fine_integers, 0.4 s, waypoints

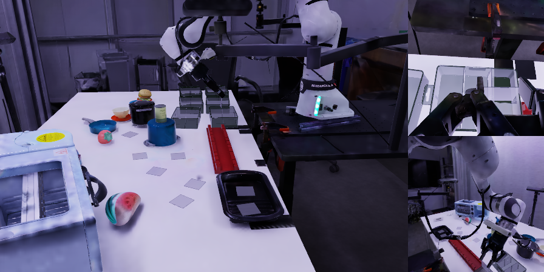R 359 -117 138, -69 3 -72, -3 100 8, 48. Camera 500 1313 534, -4 -92 -38, -100 5 0
35928,-11659,13770,770,-23732,-764,4799

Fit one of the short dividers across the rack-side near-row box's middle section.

35323,-14156,11179,433,-22592,-234,3531
